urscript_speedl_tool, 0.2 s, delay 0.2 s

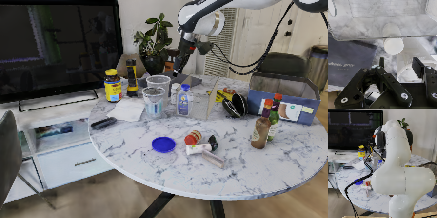R 68 302 959, -27 96 12, -42 0 -91, 57. Camera 460, 0 46 89, 100 -1 0

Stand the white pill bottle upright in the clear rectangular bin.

speedl(in_tool([0.015, -0.003, 0.064, -0.05, -0.06, -0.14]), a=5)
rq_move(90)
